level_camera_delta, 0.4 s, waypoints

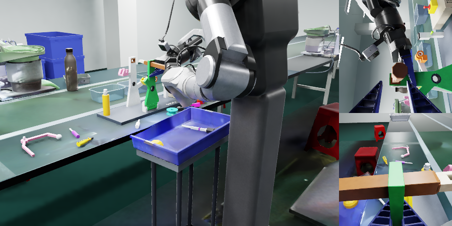R -84 295 1342, -65 25 -72, -75 0 67, 12. L 0 249 1253, -7 -1 100, 0 100 1, 39. Camera 473, 0 33 94, 100 -1 0

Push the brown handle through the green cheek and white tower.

R500500500500500500488 L499505508501501505501
